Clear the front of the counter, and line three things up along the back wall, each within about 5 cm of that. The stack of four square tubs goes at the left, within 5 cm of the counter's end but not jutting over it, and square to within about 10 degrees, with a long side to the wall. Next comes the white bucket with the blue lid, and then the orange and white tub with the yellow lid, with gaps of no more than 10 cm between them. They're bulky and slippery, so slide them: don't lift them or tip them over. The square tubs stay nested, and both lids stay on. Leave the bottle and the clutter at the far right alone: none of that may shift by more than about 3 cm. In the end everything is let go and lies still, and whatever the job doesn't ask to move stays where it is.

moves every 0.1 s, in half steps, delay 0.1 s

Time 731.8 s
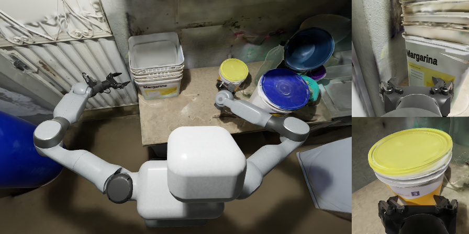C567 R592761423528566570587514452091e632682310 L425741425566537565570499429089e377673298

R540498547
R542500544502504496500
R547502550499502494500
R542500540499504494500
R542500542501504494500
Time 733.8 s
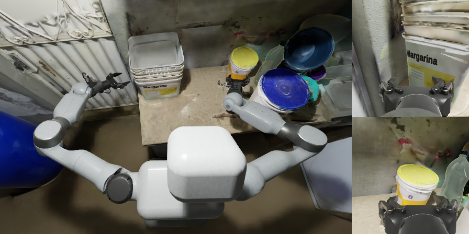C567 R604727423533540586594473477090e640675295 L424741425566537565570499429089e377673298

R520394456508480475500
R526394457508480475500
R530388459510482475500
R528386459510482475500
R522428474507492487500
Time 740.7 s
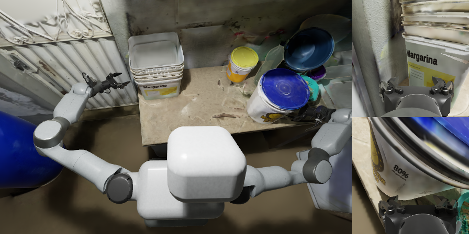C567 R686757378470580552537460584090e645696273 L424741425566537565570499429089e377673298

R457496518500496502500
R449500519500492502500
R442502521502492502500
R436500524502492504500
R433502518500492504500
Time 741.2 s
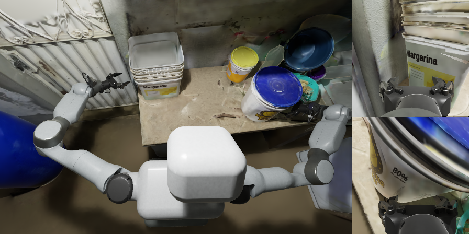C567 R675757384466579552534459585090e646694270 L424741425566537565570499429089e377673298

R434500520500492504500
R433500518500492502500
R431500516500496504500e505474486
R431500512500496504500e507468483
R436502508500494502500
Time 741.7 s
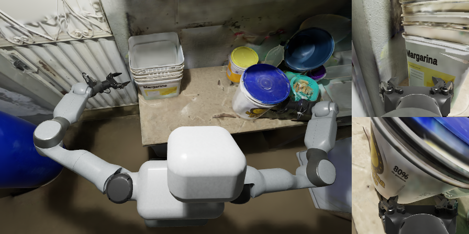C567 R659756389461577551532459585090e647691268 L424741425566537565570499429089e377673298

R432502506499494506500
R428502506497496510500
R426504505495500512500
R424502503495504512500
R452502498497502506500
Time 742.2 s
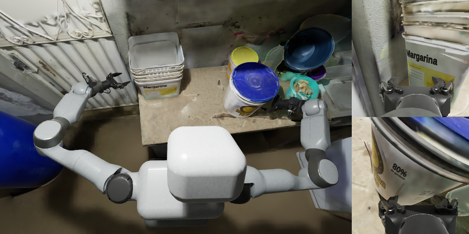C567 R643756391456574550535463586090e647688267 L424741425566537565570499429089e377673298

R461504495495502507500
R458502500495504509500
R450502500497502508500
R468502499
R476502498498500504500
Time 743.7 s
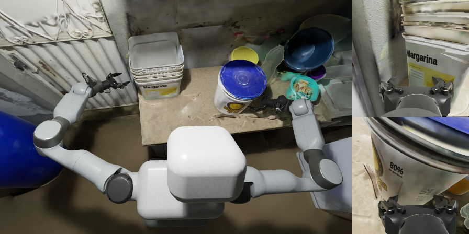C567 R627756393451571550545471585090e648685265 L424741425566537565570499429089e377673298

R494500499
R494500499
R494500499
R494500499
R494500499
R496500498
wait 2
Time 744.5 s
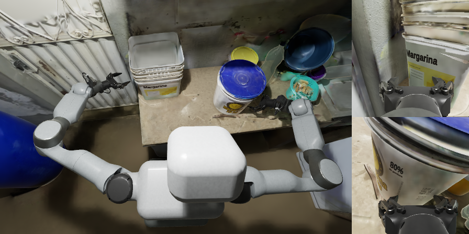C567 R626757392451571550544471585090e648684265 L424741425566537565570499429089e377673298

hold
R484500497498504504500
R466500497497508506500
R450502499495512509500
R442502499495514510500
R434502504497514512500
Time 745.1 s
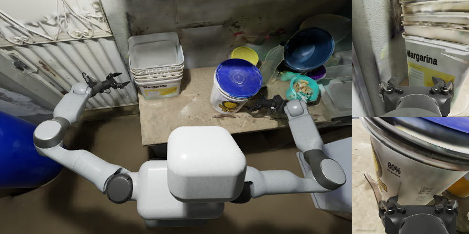C567 R619756393450570551551475583090e648681264 L424741425566537565570499429089e377673298

R432504508497516512500
R456504504497510508500
R455502510497508508500
R448502523497514510500
R453494518501508508500
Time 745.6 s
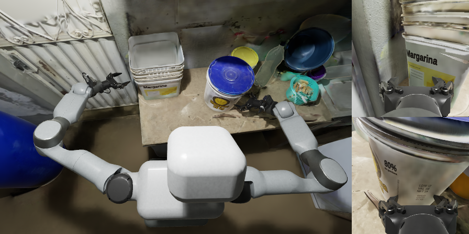C567 R606757394451567555562484576090e648679264 L424741425566537565570499429089e377673298

R454492524501506510500
R451492537499510512500
R434492546501510514500
R434490548503510514500
R441488554505506512500
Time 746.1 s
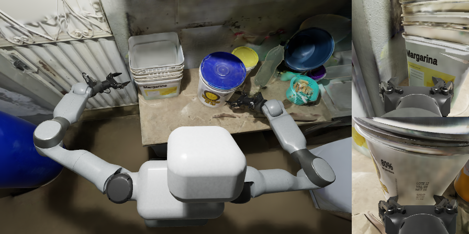C567 R593758400450564558570491571090e647691267 L424741425566537565570499429089e377673298

R447490559507504507500
R454490564509502507500
R458494564509502507500
R462496566507502505500
R460496566
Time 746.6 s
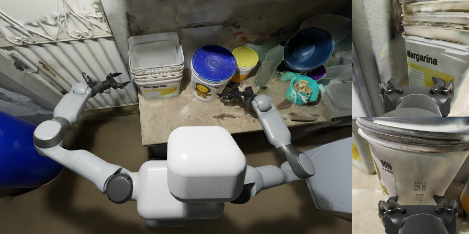C567 R579757415447558562573493568091e642708276 L424741425566537565570499429089e377673298

R497472514
R535446461e536434457
R567438436e552394429
R578446433499502494500
R576446431
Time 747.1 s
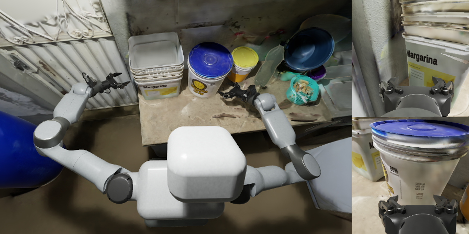C567 R579748412445555563572495569090e643703275 L424741425566537565570499429089e377673298

R576446429499502494500
R554472457499502492500
R537502485497504490500
R512508499
R508504501
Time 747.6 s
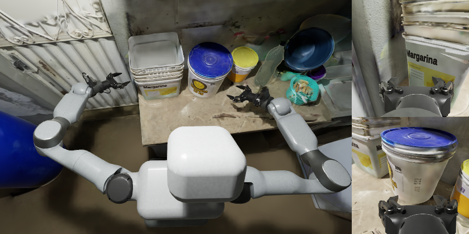C567 R590738400446556563572493569090e648676263 L424741425566537565570499429089e377673298

R510502503
R510502503
R508502503
R508502501
R504500502
R502500502
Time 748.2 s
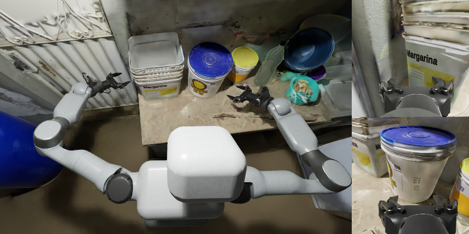C567 R591738400446556563573493568090e648676263 L424741425566537565570499429089e377673298

hold
hold
hold
hold
hold
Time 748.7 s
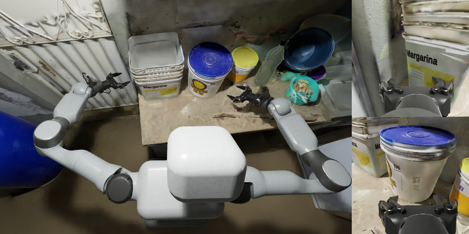C567 R591739400447556563573493568090e648676263 L424741425566537565570499429089e377673298

hold
hold
hold
hold
hold
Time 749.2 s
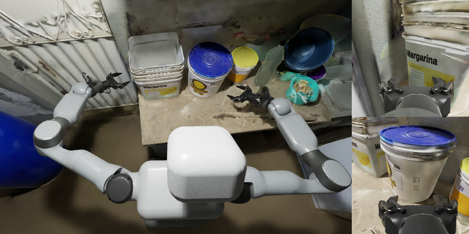C567 R591739400447556563573493568090e648676263 L424741425566537565570499429089e377673298

hold
hold
hold
hold
hold
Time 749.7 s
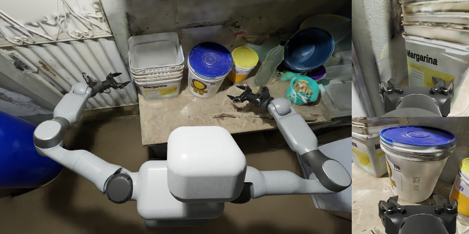C567 R591739400447556563573493568090e648676263 L424741425566537565570499429089e377673298

done
